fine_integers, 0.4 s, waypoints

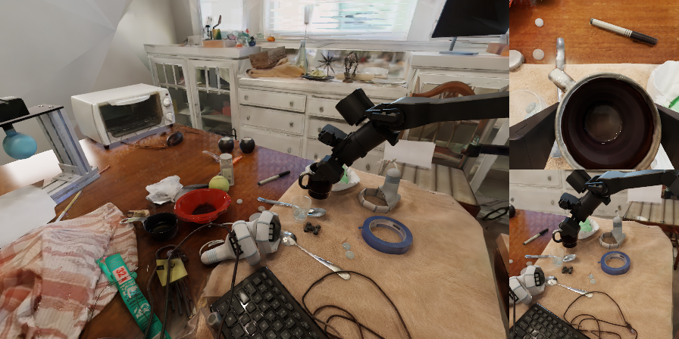R 571 -124 108, 61 -3 -79, -5 -100 -1, 68. Camera 437 444 453, 45 -73 -52, -86 -52 -1
57126,-12381,10763,29624,-745,10101,6780

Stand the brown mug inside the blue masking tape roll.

57180,-12405,12484,29560,-727,10238,2686
